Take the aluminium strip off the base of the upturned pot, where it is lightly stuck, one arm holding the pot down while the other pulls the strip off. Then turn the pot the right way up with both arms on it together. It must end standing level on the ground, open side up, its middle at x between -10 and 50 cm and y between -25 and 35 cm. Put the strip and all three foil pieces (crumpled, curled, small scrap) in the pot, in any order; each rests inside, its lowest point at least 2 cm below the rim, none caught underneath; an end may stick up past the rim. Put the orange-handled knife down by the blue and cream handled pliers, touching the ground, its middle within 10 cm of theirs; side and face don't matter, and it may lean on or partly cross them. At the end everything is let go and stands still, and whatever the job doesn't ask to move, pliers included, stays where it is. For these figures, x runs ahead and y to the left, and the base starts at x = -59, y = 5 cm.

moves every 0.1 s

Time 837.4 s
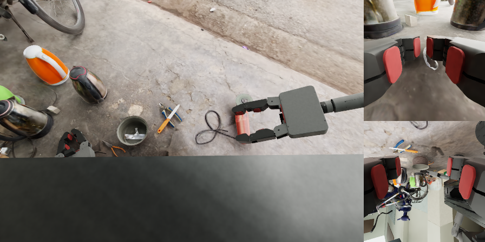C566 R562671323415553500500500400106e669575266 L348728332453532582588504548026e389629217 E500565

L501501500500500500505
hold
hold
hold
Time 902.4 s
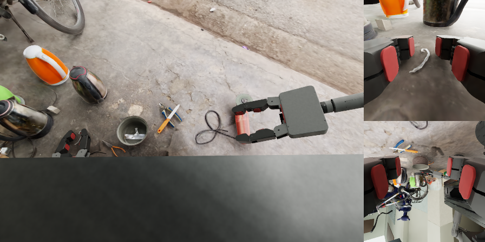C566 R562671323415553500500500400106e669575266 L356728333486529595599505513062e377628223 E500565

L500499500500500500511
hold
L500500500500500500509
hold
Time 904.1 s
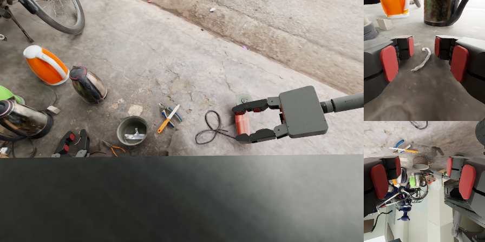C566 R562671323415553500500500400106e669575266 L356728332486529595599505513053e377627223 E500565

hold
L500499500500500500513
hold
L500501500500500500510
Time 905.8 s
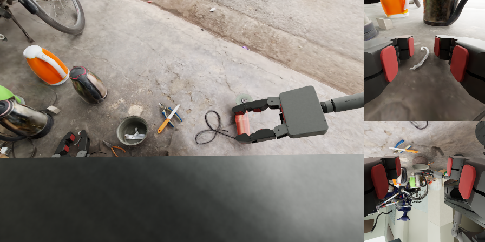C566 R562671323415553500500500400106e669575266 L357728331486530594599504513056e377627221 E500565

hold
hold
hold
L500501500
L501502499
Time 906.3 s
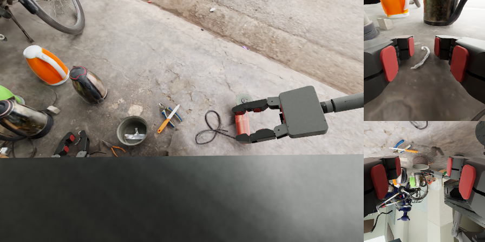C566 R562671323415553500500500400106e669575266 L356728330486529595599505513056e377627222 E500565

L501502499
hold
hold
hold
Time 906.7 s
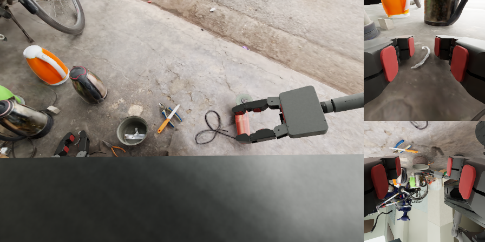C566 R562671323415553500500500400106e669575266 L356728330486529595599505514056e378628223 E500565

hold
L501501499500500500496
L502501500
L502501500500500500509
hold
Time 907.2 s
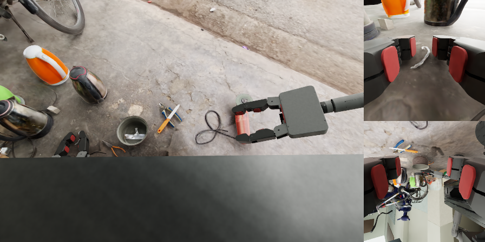C566 R562671323415553500500500400106e669575266 L356728330485529595599505514049e379628224 E500565

Le497499496
Le497499496
Le497498496
Le496498496
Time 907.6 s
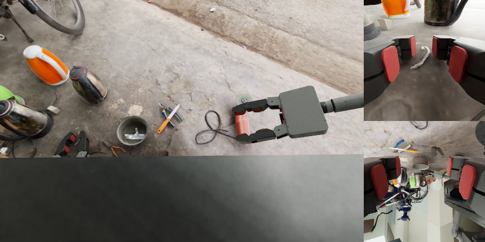C566 R562671323415553500500500400106e669575266 L356728330485529595599505514049e380628224 E500565

L501501499499500500496e497499496
Le498499496
L500502498500500500505e502501501
Le505502504
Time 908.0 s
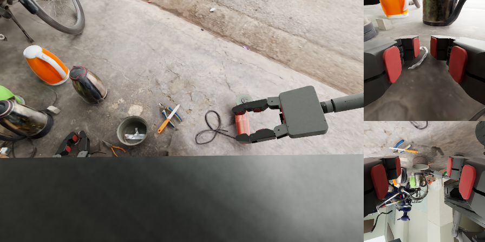C566 R562671323415553500500500400106e669575266 L358728331486529595599505513035e379628224 E500565

L501501500500500500514e498499497
Le496498495
Le495498494
Le495498494
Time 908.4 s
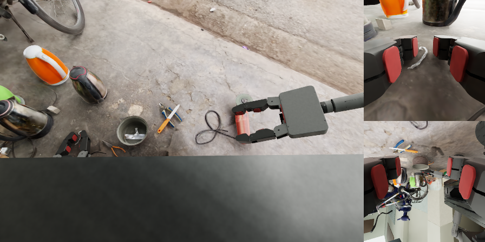C566 R562671323415553500500500400106e669575266 L358728331486528595599505513047e380628225 E500565

L501500500499500500496e496498493
Le496498493
L500502497499500500508e501500500
L500501499500500500510e504502505
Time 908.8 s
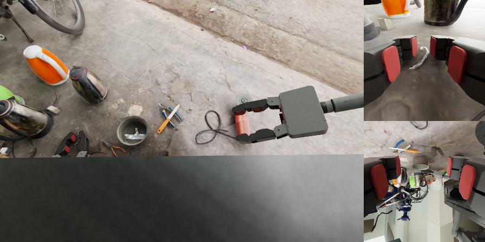C566 R562671323415553500500500400106e669575266 L357728330485529595599505514041e379628222 E500565

Le503501503
hold
hold
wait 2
L501500499500500500496
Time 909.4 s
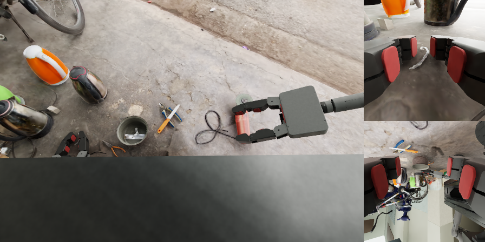C566 R562671323415553500500500400106e669575266 L357728330485529595599505514034e379628223 E500565

hold
L501500500500500500510
hold
hold
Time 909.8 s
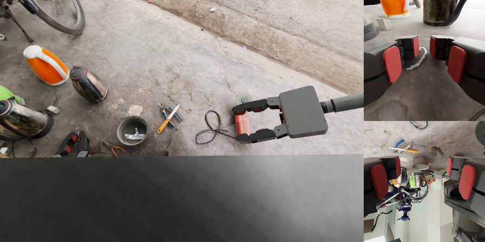C566 R562671323415553500500500400106e669575266 L357728330485529595599505514037e380628224 E500565

hold
L500501499500500500496
hold
L500499499500500500509
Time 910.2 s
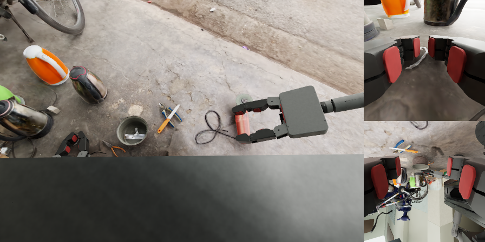C566 R562671323415553500500500400106e669575266 L357728330485529595599505514030e381629225 E500565

hold
L500502499
L500501500500500500508
hold
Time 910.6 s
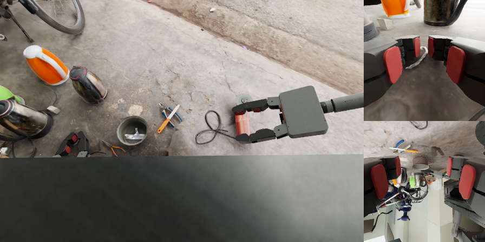C566 R562671323415553500500500400106e669575266 L357728330485528595599505514030e380629225 E500565

hold
hold
hold
L500501499
L500501498
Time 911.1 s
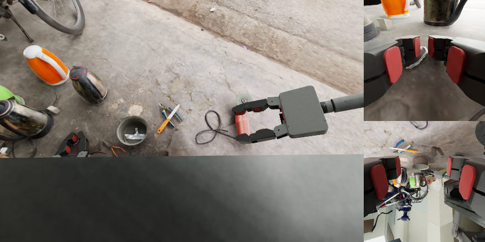C566 R562671323415553500500500400106e669575266 L357728330485528595599505514031e381629225 E500565

L501501498
hold
hold
hold
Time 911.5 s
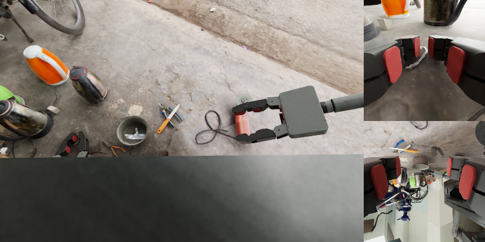C566 R562671323415553500500500400106e669575266 L357728330485528595599505514030e381629225 E500565

hold
L500502499500500500470
L500504500500500500470
L500504502
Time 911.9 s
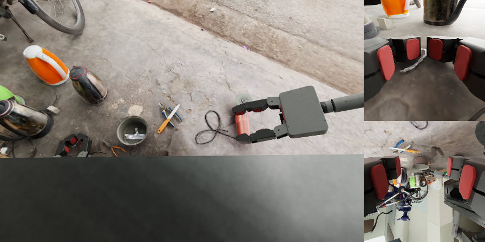C566 R562671323415553500500500400106e669575266 L357729330485529595599505514002e382629227 E500565

L500504501
L500503500
L500504499e502504502
L500503499e502502502
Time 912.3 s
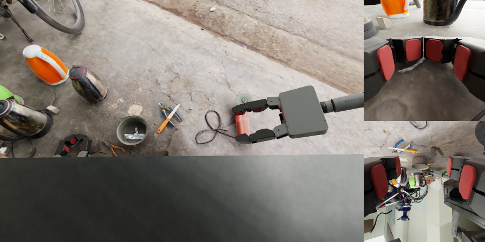C565 R559669325415553500499499400106e667573268 L355727336486528595599504513002e380628234 E500565

L501503500
L501503500
L500503499
L500500500
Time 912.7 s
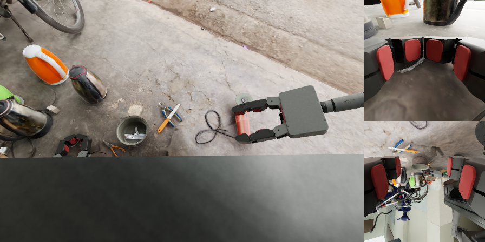C565 R559669325415553500499499400106e667573268 L355727336486528595599504513002e381628235 E500565

hold
L500500499
L500499499
hold
hold
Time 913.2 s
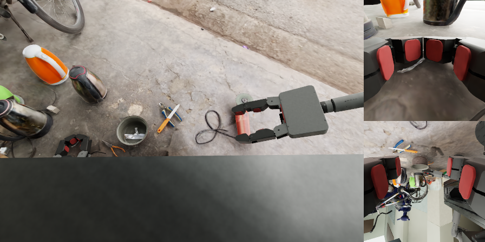C565 R559669325415553501499499400106e667572268 L355727336487528595599504513002e380628234 E500565

hold
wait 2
L500498500
L500495500
L500492500e473491462
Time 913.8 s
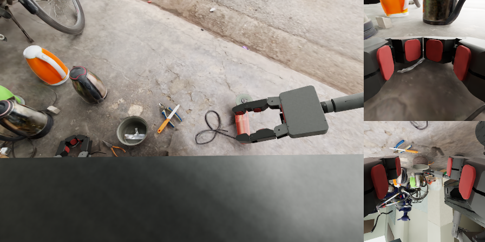C566 R562671323415553500500499400106e669574266 L358729330486529595599504514002e384630229 E500565

L500492499e469491455
L498491497e476492467
L499492498e483495477
L499494499e489498486
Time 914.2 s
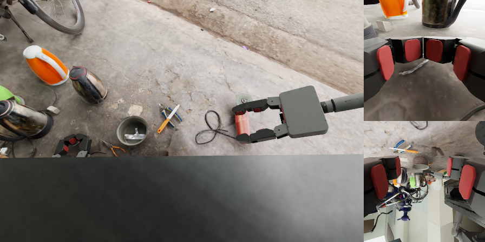C566 R562671323415553500500499400106e669575266 L359726330486529595599504513002e375625216 E500565

L499498500e494501493
Le496503496
Le496503496
Le496503495
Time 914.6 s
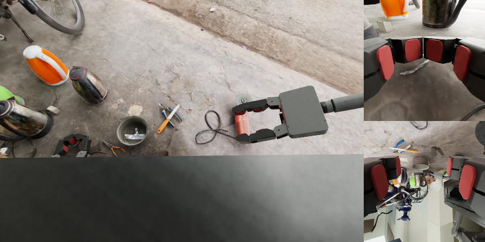C566 R562671323415553500500499400106e669575266 L358726330486529595599505513002e375625215 E500565

Le496503495
Le496503495
Le496503495
Le496503495
L499496499501500500537e499499498
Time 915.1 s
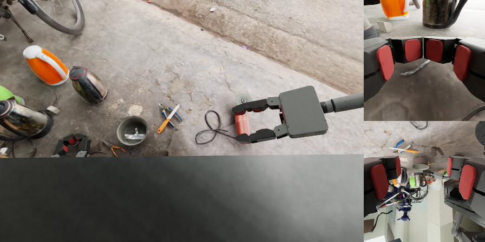C566 R562671323415553500500499400106e669575266 L358725330486529595599505513002e374625214 E500565

L497492499501500500537e494496493
L495493499498499500540
L493496498495498501540
L493499495495498502540
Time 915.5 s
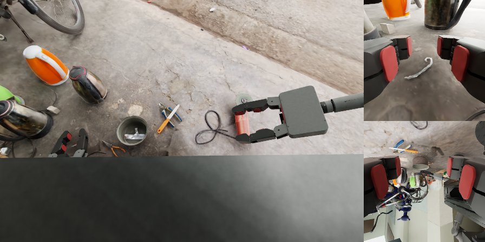C566 R562671323415553500500499400106e669575266 L356723330484532593599506515072e371622209 E500565

L495500495496498502537
L495503496498498501539
L494505496500497500513
L494508497
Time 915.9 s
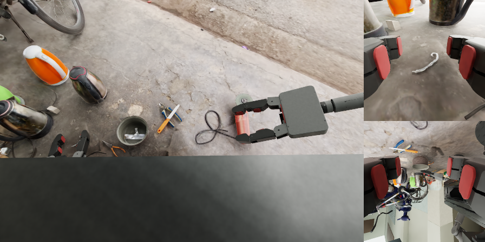C566 R562671323415553500500499400106e669575266 L353725327480534592598508518106e371621206 E500565

L495509499
L495506501
L494504500
L493501500
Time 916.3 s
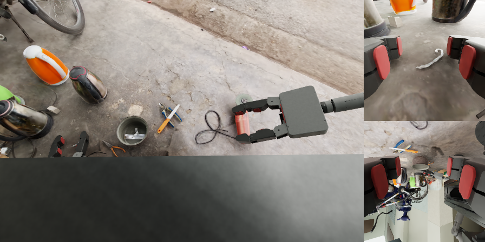C566 R562671323415553500500499400106e669575266 L351728326480534592598507519106e372623210 E500565

L492500500
L494500500
L494500501500498500500
L494500500500495500500
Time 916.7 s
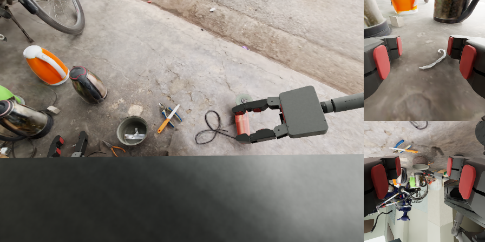C566 R562671323415553500500499400106e669575266 L349728327478534592598507521106e372623210 E500565

L494500500500496500500
L495500499499496500500
L495500500500496500500
L494501499500497501500
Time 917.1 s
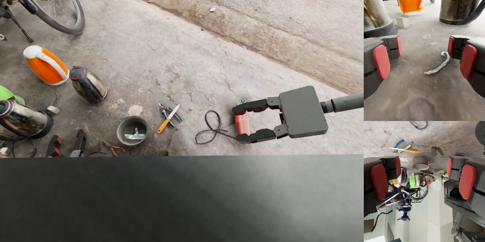C566 R562671323415553500500499400106e669575266 L346727327473534590596507526106e375623210 E500565

L496500500500497500500
L496499500500497500500
L496500499499497501500
L496500499500497500500
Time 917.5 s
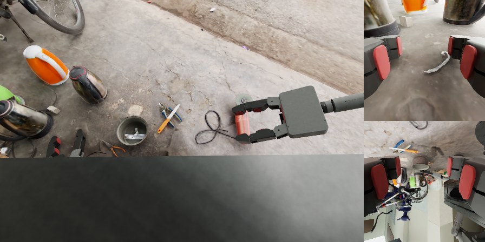C566 R562671323415553500500499400106e669575266 L345727327469534589595508530106e376624209 E500565

L496500499500497500500
L497500499
L498500499500498500500
L497500499
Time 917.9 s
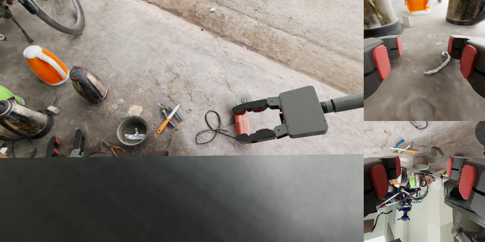C566 R562671323415553500500499400106e669575266 L344727327466534588594507533106e378624209 E500565

L497500499500497500500
L497499499500497500500
L496500499500497500500
L496500499500497500500
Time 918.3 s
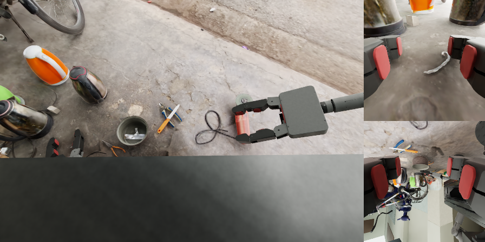C566 R562671323415553500500499400106e669575266 L342728326463534586593507537106e379625209 E500565

L498500499
hold
hold
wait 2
L503497501
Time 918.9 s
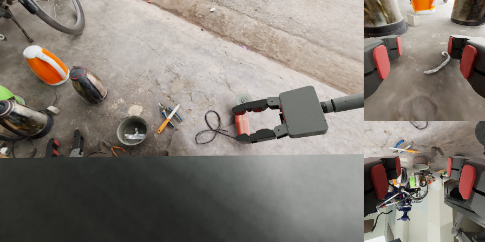C566 R562671323415553500500499400106e669575266 L342728326462534586592507538106e379624208 E500565

L507495502
L508493498499507499500
L509491494498513499500
L508494490498515499500
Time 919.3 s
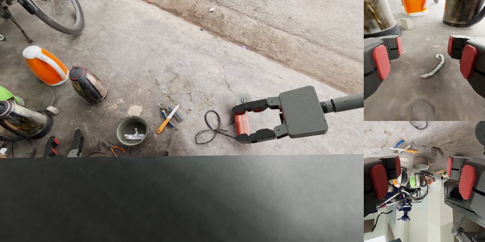C566 R562671323415553500500499400106e669575266 L345724326472535589596507527106e373621204 E500565

L510498489498514498500
L508499493499510499500
L507499493499510499500
L509499491499512499500
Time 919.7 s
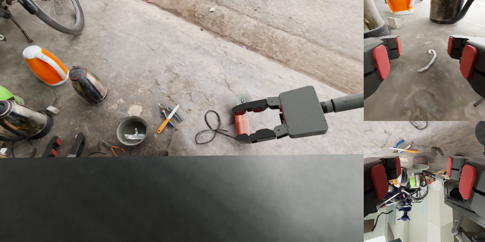C566 R562671323415553500500499400106e669575266 L349724322489537592599505510106e363616205 E500565

L506499493499509499500
L506499493499510499500
L509499491499513499500
L508499493499510500500
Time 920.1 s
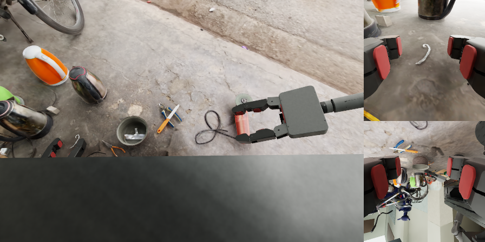C566 R562671323415553500500499400106e669575266 L351725317503540592600504495106e356613208 E500565

L507498493499509499500
L509498492499512498500
L507499494500510499500
L507500494500509499500
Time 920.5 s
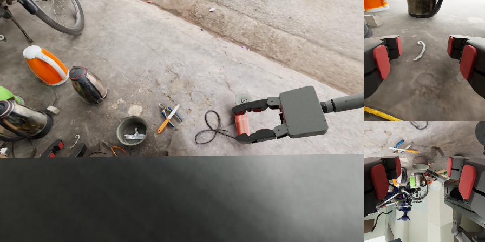C566 R562671323415553500500499400106e669575266 L354725314516540590598502481106e354613214 E500565

L509501493499511498500
L508505497499508499500
L506507503
L510506501
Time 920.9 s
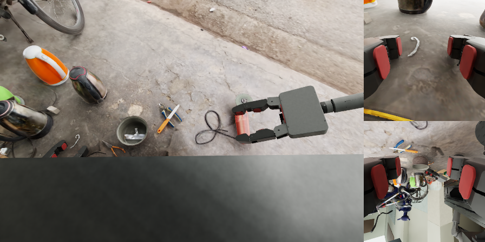C566 R562671323415553500500499400106e669575266 L357727312524542588596501473106e358619222 E500565

L513503498
L511501497
L509501498
L509500500500494500500e486485472
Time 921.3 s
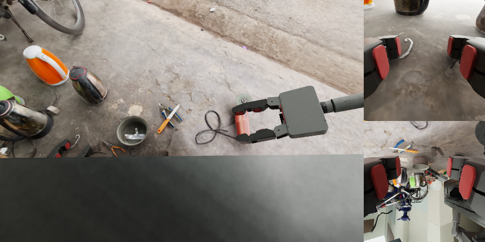C566 R562671323415553500500499400106e669575266 L362727314523540589597501475106e359619220 E500565

L508500501500489500500
L507502499499488500500
L507503499499489500500
L505502502499488499500
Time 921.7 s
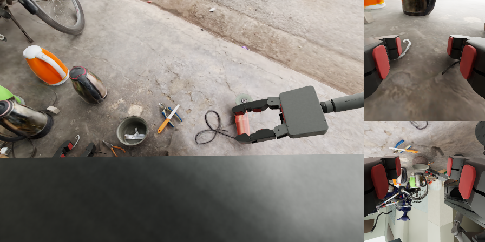C566 R562671323415553500500499400106e669575266 L365727315508540591599502490106e359615207 E500565

L506501503499488499500
L506501503500488499500
L506501503500488499500
L504500502500492500500
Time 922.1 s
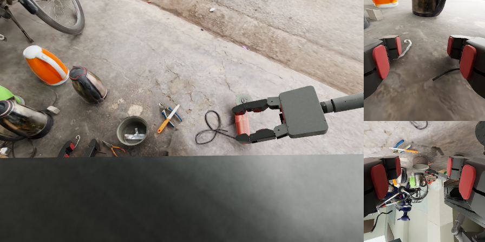C566 R562671323415553500500499400106e669575266 L368727317494539592600501506106e367616200 E500565

L503500502500493500500
L504500503500492499500
L504501503499493499500
L503500503500493500500
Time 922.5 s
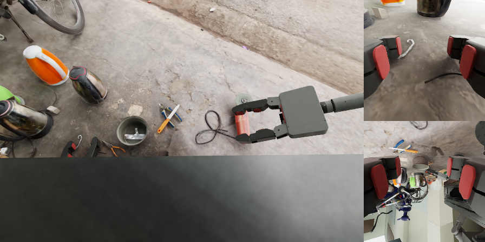C566 R562671323415553500500499400106e669575266 L369727318485540590599501516106e374618198 E500565

L503500503500493500500
L503500504500494499500
L502501502500494499500
L502500502500495500500
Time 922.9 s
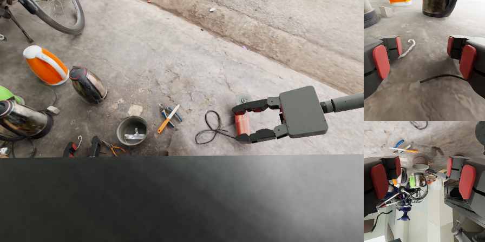C566 R562671323415553500500499400106e669575266 L369727318477540589597502524106e380620196 E500565

L502500503500495500500
L502500504500494499500
L502500503500494499500
L502500502500496499500
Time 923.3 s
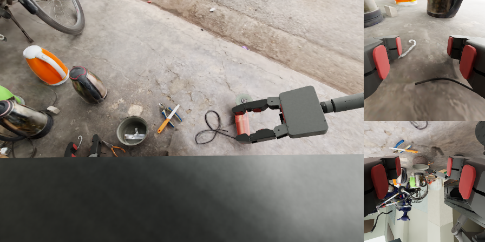C566 R562671323415553500500499400106e669575266 L369727319470540586595502532106e387621197 E500565

L502500503500496500500
L502500503500495500500
L502499504500494499500
L502500503500494499500
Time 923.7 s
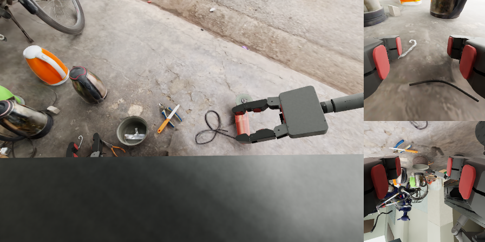C566 R562671323415553500500499400106e669575266 L370727321464541584592502539106e392623198 E500565

L502500502500496500500
hold
hold
hold
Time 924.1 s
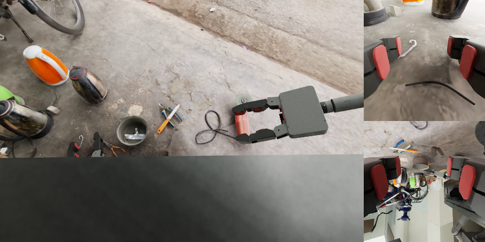C566 R562671323415553500500499400106e669575266 L371727321462541583591502541106e395623198 E500565

hold
L495499499
L491499498
L494499499
L497499504
L498500508
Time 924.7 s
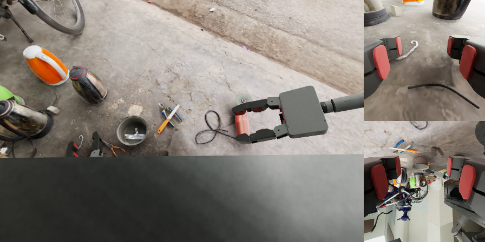C566 R562671323415553500500499400106e669575266 L369727322462541583591502541106e394623198 E500565

L499500508
L499500508
L499500507
L500500500
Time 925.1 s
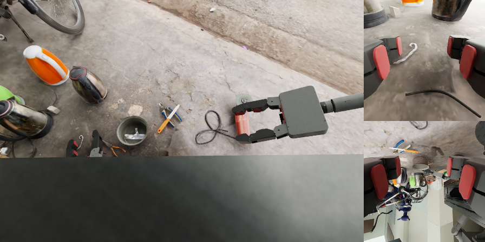C566 R562671323415553500500499400106e669575266 L369727324462541583591501541106e394624199 E500565

L500500500
hold
hold
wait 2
L500498500
